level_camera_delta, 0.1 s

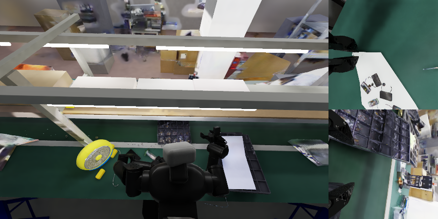R 417 1081 589, -21 59 78, 97 1 25, 92. L 78 1290 215, 23 94 -26, 75 0 66, 8. Camera 1307, 1 78 62, 100 -2 0

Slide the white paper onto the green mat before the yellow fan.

L488497500500511500492
